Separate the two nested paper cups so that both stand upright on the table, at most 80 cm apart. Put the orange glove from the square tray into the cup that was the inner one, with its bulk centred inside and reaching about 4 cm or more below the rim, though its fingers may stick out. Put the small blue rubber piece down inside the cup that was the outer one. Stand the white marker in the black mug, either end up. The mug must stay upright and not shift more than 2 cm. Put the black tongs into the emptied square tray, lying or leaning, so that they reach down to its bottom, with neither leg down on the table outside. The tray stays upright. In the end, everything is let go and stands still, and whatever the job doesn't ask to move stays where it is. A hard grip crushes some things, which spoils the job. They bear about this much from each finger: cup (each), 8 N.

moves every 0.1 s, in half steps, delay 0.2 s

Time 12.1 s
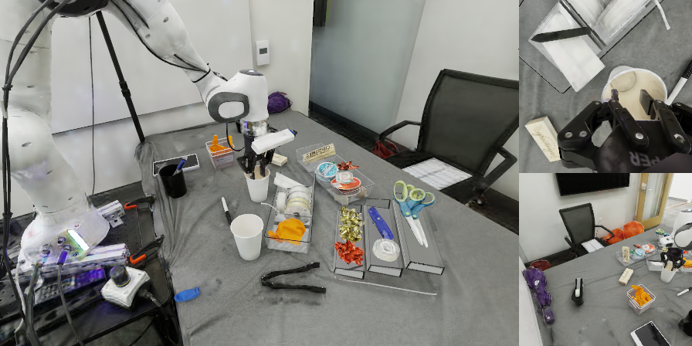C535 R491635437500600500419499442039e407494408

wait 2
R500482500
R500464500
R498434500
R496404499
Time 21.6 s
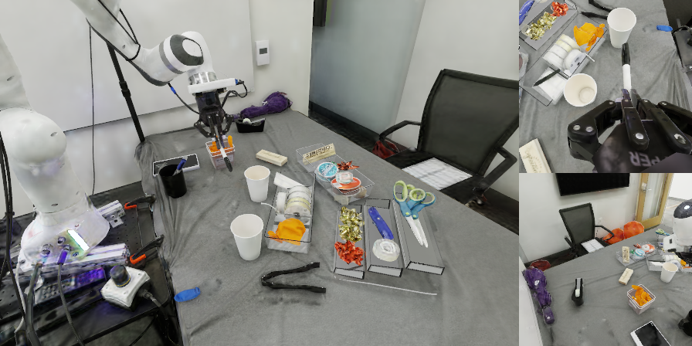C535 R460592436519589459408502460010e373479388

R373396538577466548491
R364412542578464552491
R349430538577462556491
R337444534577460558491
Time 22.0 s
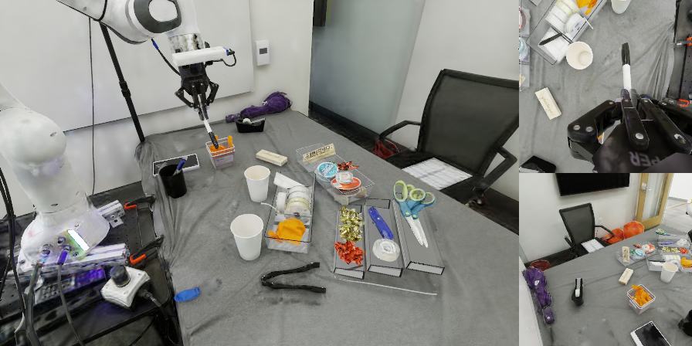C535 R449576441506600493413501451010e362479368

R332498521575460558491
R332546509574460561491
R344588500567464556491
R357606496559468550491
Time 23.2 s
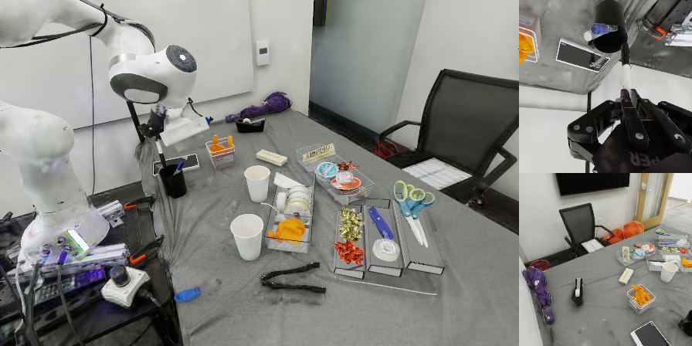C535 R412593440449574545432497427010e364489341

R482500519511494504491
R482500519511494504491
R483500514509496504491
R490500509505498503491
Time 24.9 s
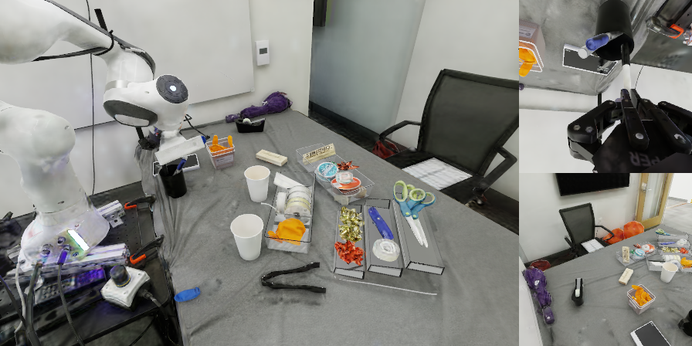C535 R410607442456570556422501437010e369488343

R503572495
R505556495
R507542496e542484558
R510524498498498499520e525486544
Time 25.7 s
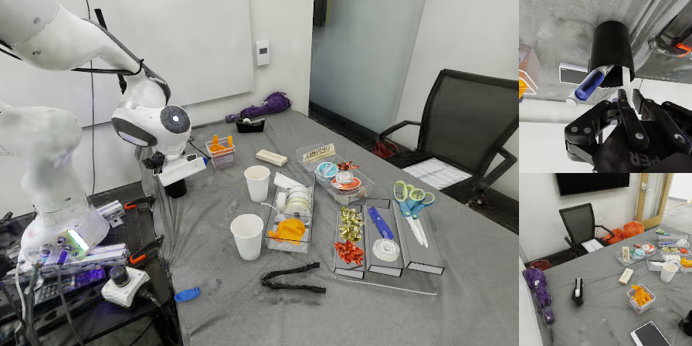C535 R409621441456571555422500438029e381485353

R504496501
R502496501
hold
hold
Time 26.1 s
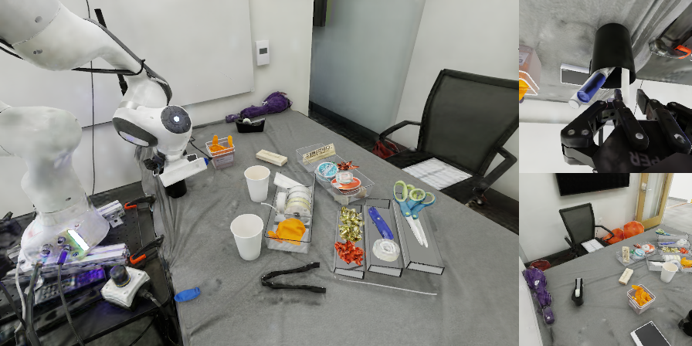C535 R410621441456571556422500438030e382485354

hold
R496498501
hold
hold
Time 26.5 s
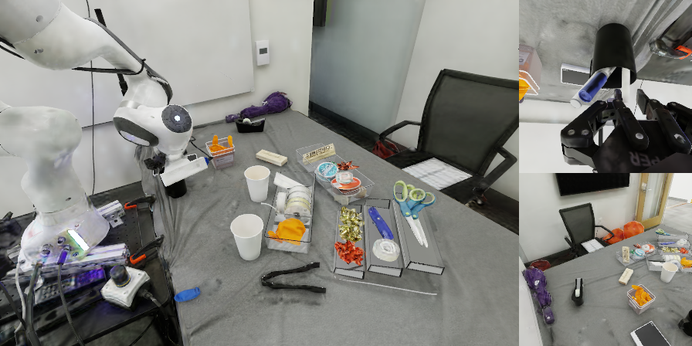C535 R410621442456571555422500438030e382485354

hold
hold
hold
R506484492
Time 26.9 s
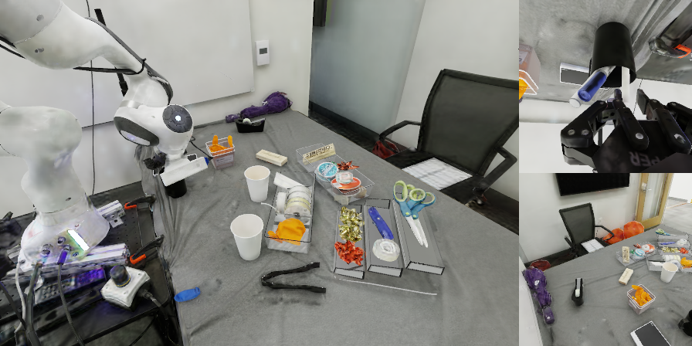C535 R410621442455571555422500437030e381485354

R511470485
R521444475
R527426465
R526400469
R521380477
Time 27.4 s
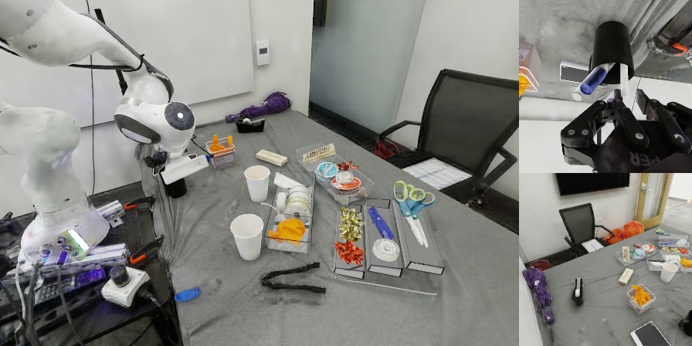C535 R412616439454570554423499436030e376485352

R527382512494500491500
R535392543489494486500
R553444588475480473521
R571494617463468464521
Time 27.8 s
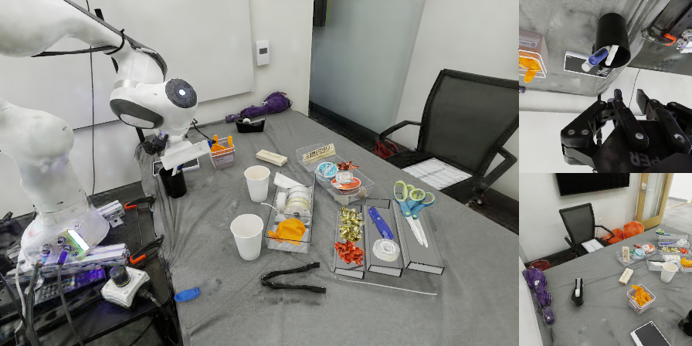C535 R416600439454571554424500435030e369485349

R583542635452458454519
R599578643446454445510
R610596645447454439500
R616600645450456436500
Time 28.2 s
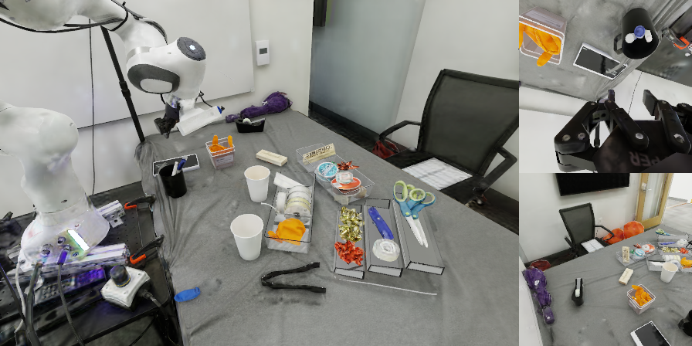C535 R425599460461587532440503420051e375482369

R619594641459458440500
R618586637466460442500
R608572620476468452500
R596558605484476459500
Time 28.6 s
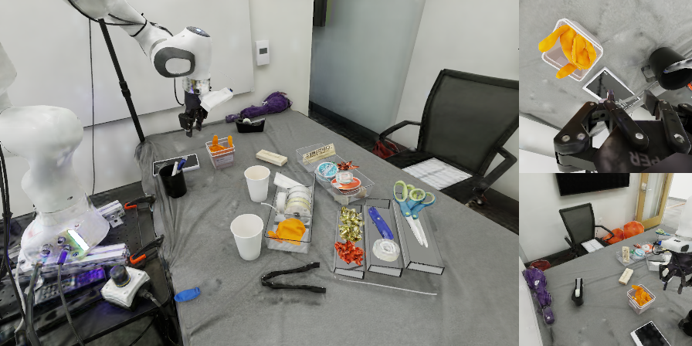C535 R436610479481598508458500409051e377481401

R578538578491484471500e503548600
R561522558497490478500e510534561
R545506535501496485500
R537496516504498491500
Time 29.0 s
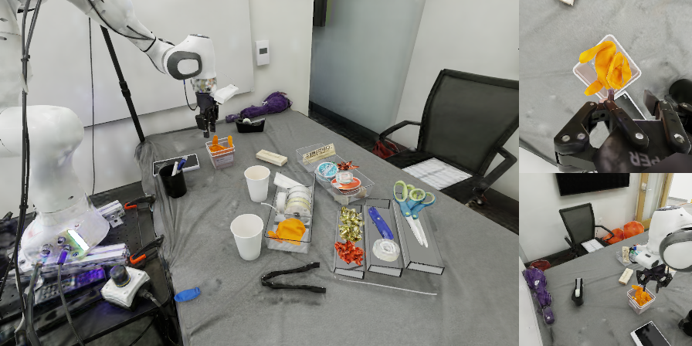C535 R444619492496600498469497405051e374488423

R530490505504500493500
R523490503504500493500
R519490504505502495500
R517490504505502495500
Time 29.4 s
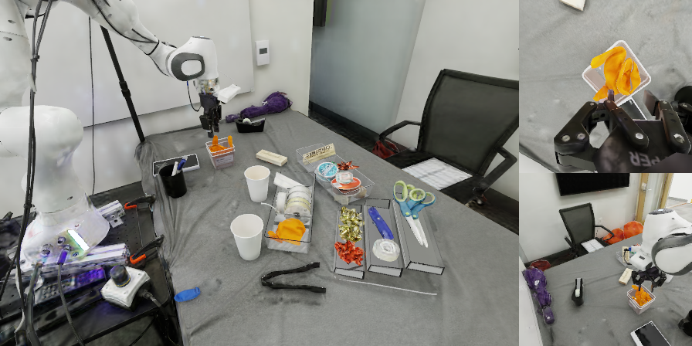C535 R447619494497600498470497405051e375490427

R513492503503502495500
R506492501
R500492500
R494492501
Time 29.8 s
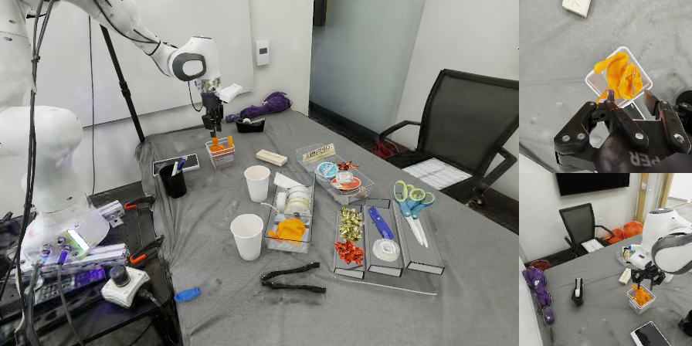C535 R450619494500600499471499404051e375490427

R494494499
R495498497
R495500495
R496504493
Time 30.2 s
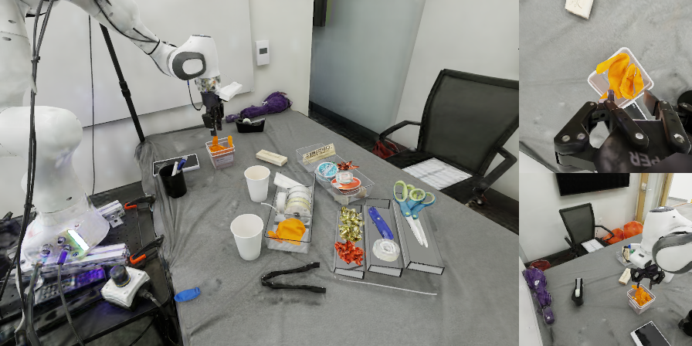C535 R449618495500600499470500405051e376490426

R497504495
R497502497
hold
hold
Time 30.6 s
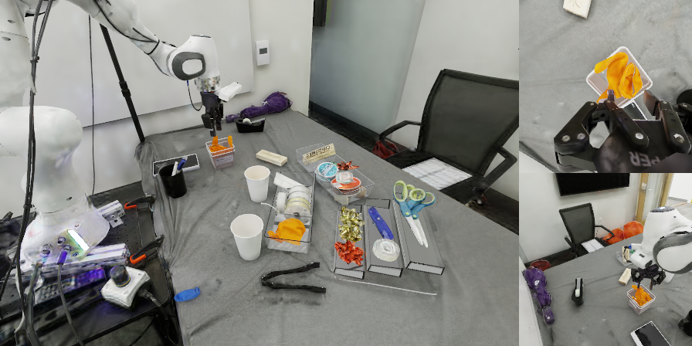C535 R449618494500600499470499405051e376490426

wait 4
R501514498
R503528495
R503550493
R506568492500498500500
R507578496
R510580500
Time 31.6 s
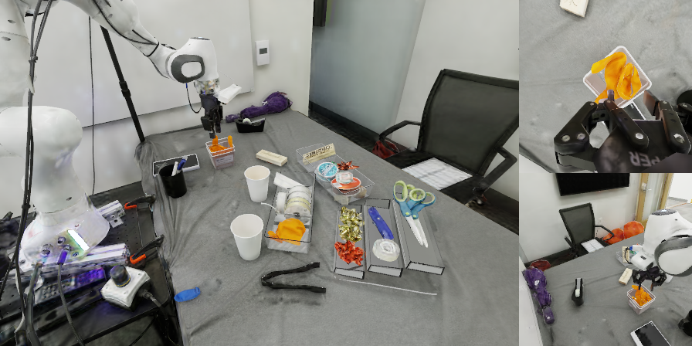C535 R448623492500600499470499405051e376491427

R513572503
R512562506
R512554507
R512546507
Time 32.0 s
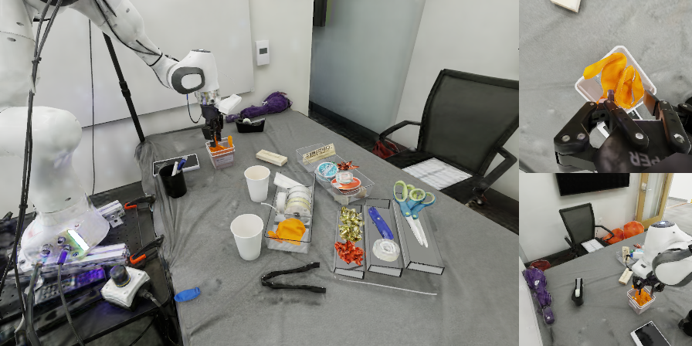C535 R448631491501600499470499405051e377493431

R512542509
R514538509
R514530509
R514526509
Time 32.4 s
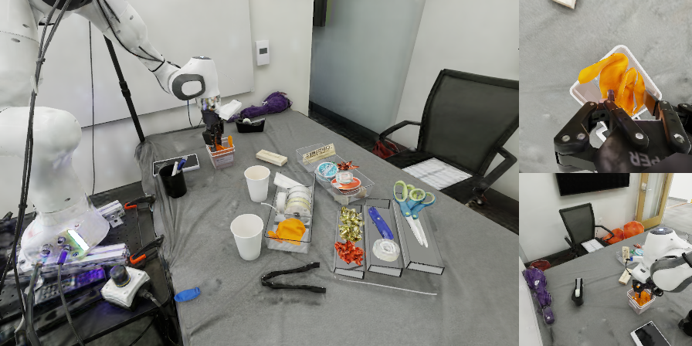C535 R448635491501600499470499405051e378495433

R514522509500498502460
R512522509500498502460
R512522509500498502460
R512524507500498502461
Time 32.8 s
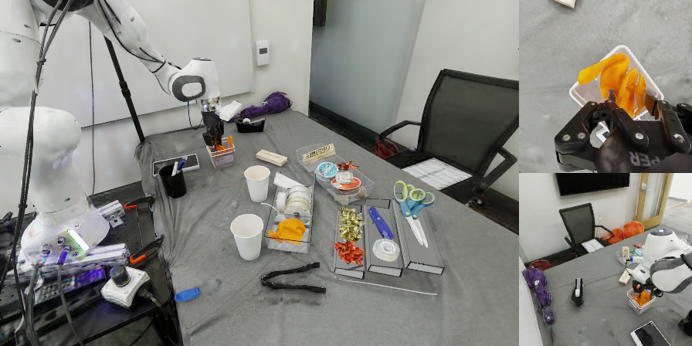C535 R448635492501600499470500405035e378496433

R508526506500498502470
R507526504499498502472
R507522504498498500472
R505520505498500500472
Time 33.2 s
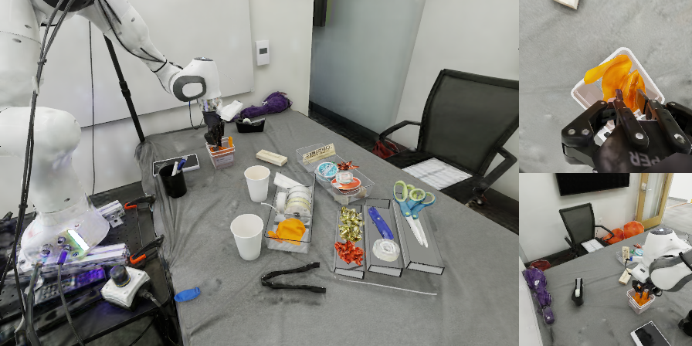C535 R449635492500600500470500405028e378496434

R505518503
R505518503
R505518503
R505516503
R505516503
R505516503
R505516503
R505516503
R505516503
R505516503
R505516503
R505516503
R505516503
R505516503
R505516503
R505514503
R504512501
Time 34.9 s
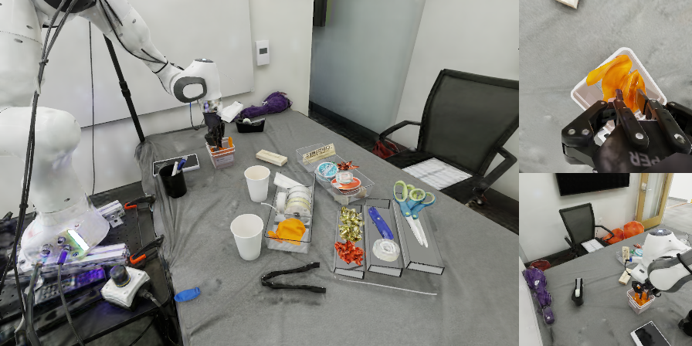C535 R449636492500600500470500405028e379497435

R504512501
R504512501
R504512501
R504510501
R504510501
R504510501
R504510501
R504510501
R504510501
R504510501
R504510501
R504508501
R504508501
R504508501
R504508501
R504508501
R504508501
R504508501
R504508501
R504490501
R504474501
R504442501
R504412499
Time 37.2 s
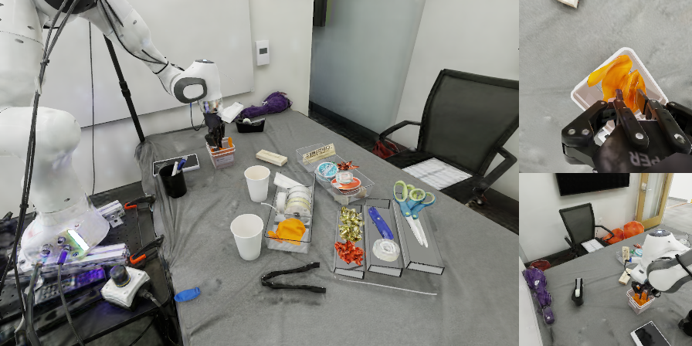C535 R449637493500600500470500405028e378497435

R501384496
R492364494
R500362473499506502490
R507368453497510503490
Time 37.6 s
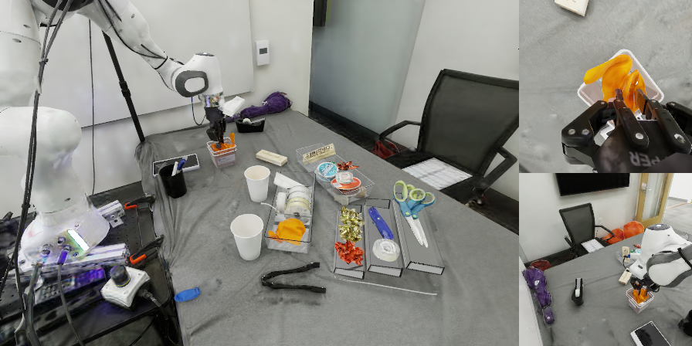C535 R452626494502600500472500404028e378493430

R536392409492522500490
R561412375489532498490
R576438349485540497490e520464417
R579456338485546495490e524472429
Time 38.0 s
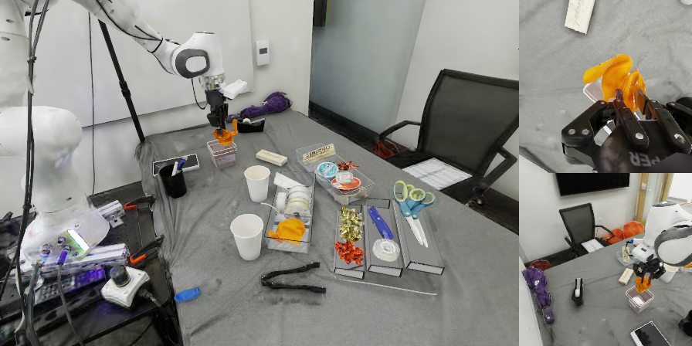C535 R459613487504600498465499406028e378489423

R581466337483548498490
R581470339485548497490
R579468348485544497490
R579466354483542498490
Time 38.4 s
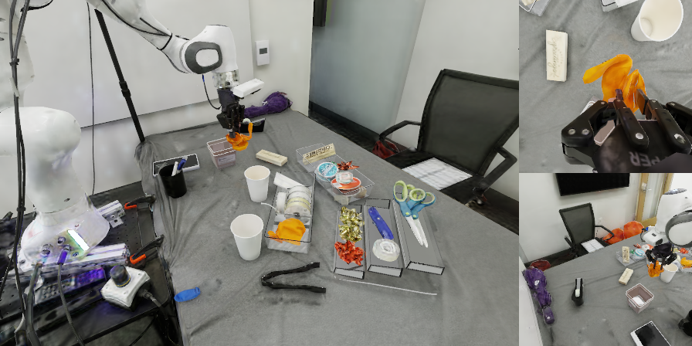C535 R475609464505599489445494417028e382487417

R569468375485536499490
R564470395485530499490
R546474424487522499490
R532478445488516501490e516504496
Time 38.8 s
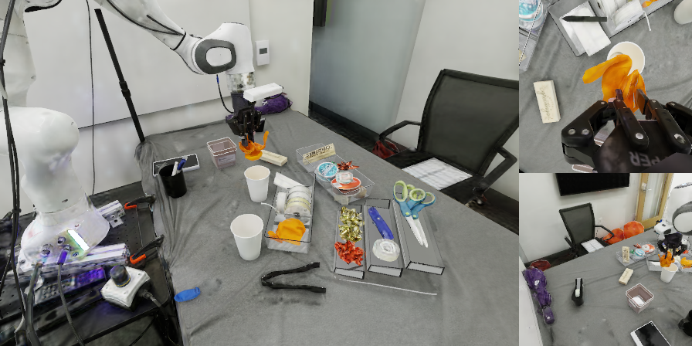C535 R487606444504599484431491428028e386487415

R515482468490512500490e509502496
R506484480492508502490
R499484486494506501490
R495484489494506501490
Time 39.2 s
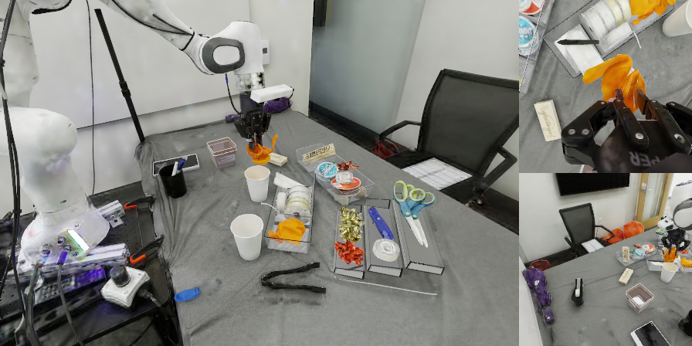C535 R491605439504598481427490432028e388488416

R495484489494506501490
R495484489494504501490
R496486491
R496488493
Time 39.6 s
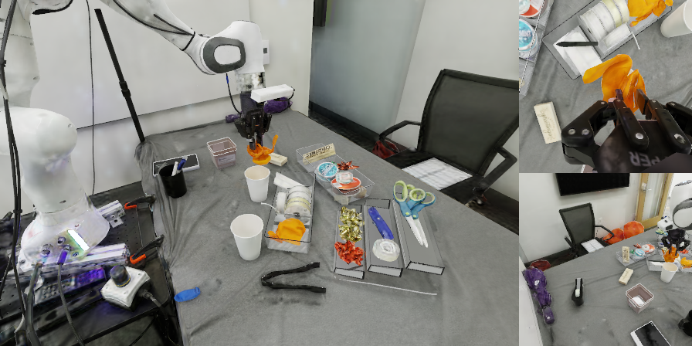C535 R491605438503598479427488433028e388488416

R495492497
R495494497
R494496499
R494496499
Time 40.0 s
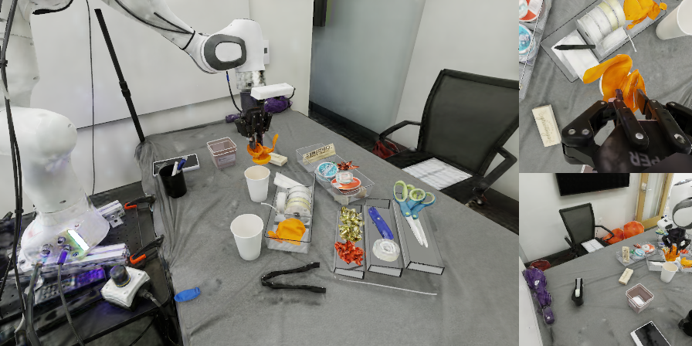C535 R491604437503597478426487434028e388488415

R496498501
R496500499
R496502499
R496504499
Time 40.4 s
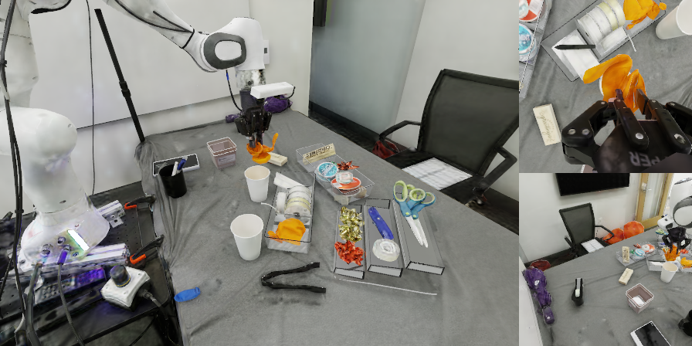C535 R491603438503598478426487434028e388487415

R498504499
hold
hold
hold
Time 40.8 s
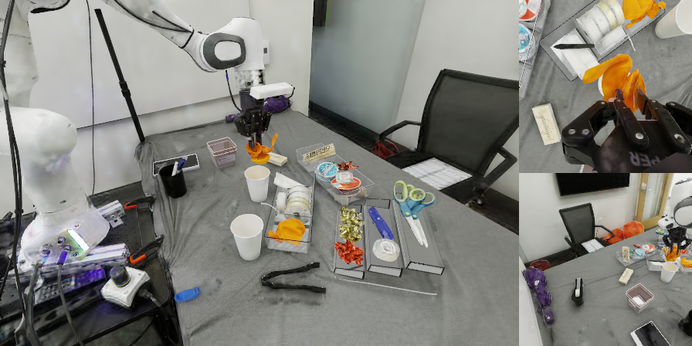C535 R491603437502598479426487434028e388487415

hold
R500512498
R499526494
R499548494
R503564497
R509578502
R512588506
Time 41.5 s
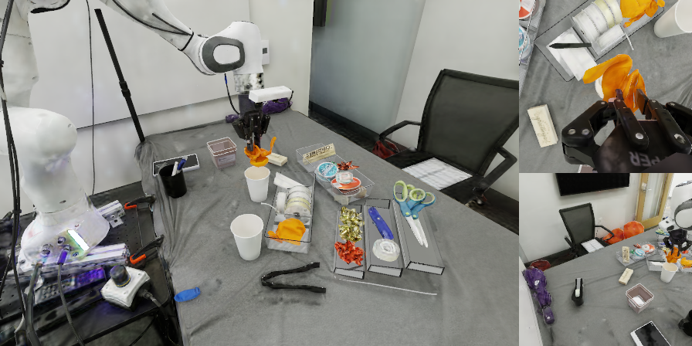C535 R489607436502598478426487434028e388488415

R515584505
R517576504
R519564502
R519556504
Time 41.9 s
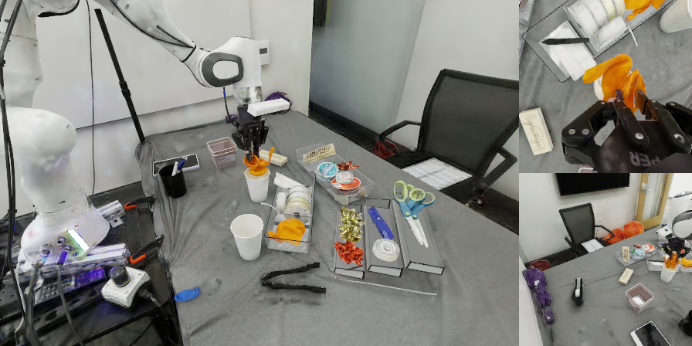C535 R488617436502598478426487434028e390490419

R519548504
R517544504
R517534502
R515526503
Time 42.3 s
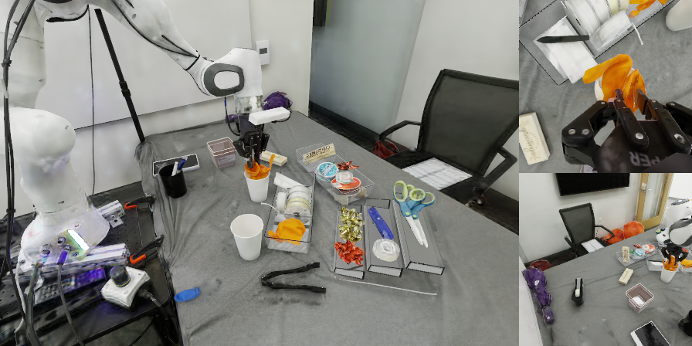C535 R488622436502598478426486434028e392493422

R515522503502500500515
R515518503502500500515
R515516503502500500515
R515514505502498500509
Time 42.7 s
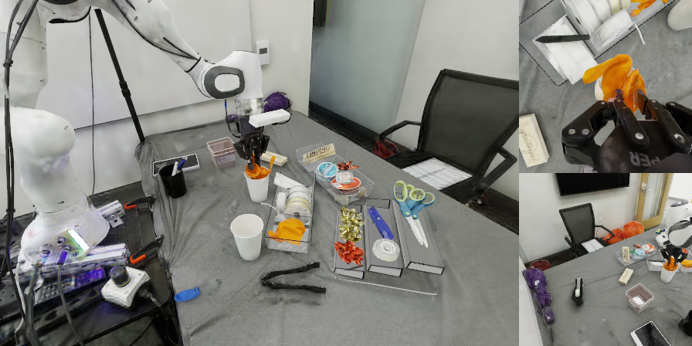C535 R489623436502597478426486434034e392493423

R515506505
R514498509
R514492509
R512486509
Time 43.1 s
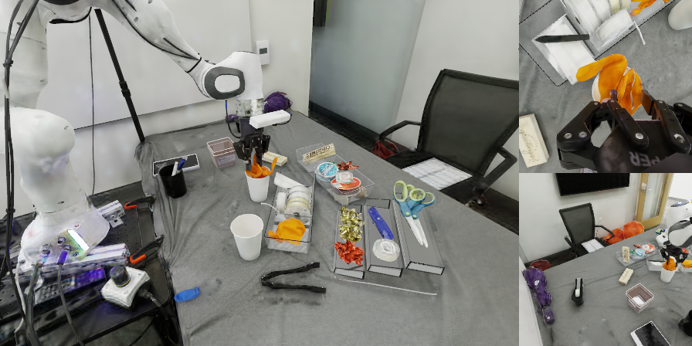C535 R489623436502598478426487434043e392493423

R510488508
R507492504
R505494503
R502496501
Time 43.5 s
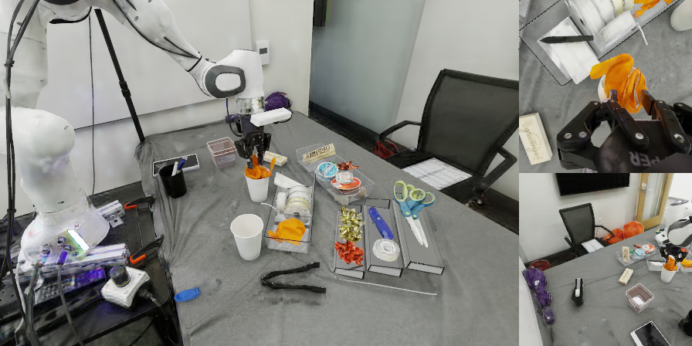C535 R490622437503598479426488434043e392493423

R502496501e503498495
R502496501e503498495
R502496501
hold
hold
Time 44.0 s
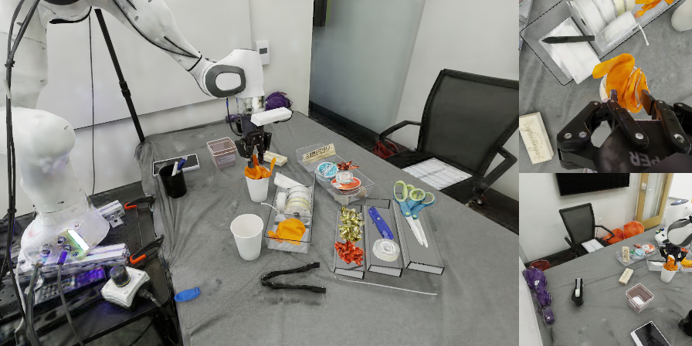C535 R491622437503598479426488434043e393493423

hold
hold
hold
hold
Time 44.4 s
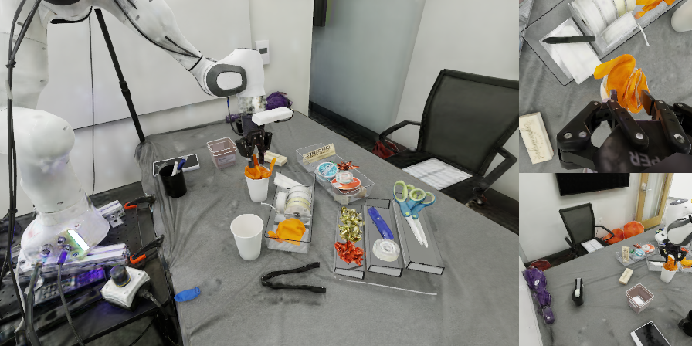C535 R491622437502598479426487434043e393493423

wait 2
R498484500
R499468502
R497446505
R497428507
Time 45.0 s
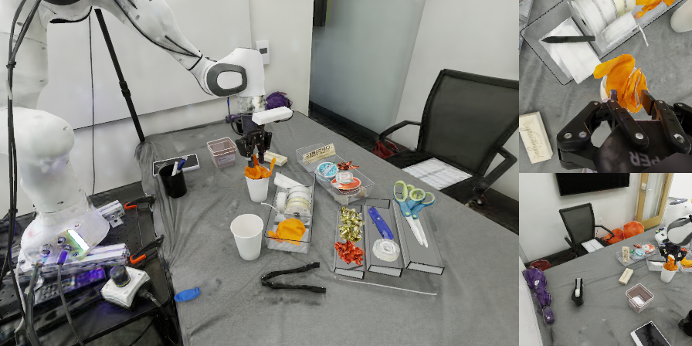C535 R491620437502598478427487433043e392492421

R497416505
R495410505
R491398498500504498500
R488388493500506498500
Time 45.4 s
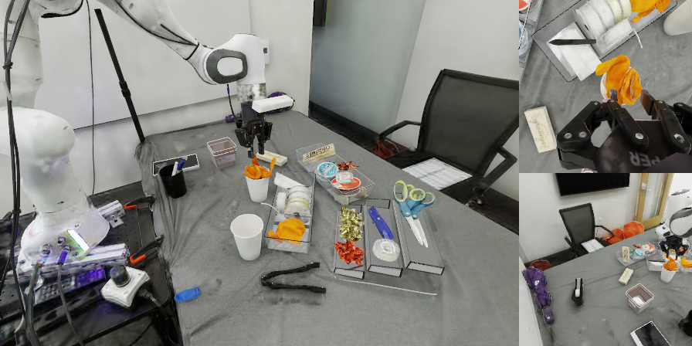C535 R491608438502598479427487433043e390488415

R471428445497528495500
R452472402496550491500
R436522369493570489500
R423552356493582489500
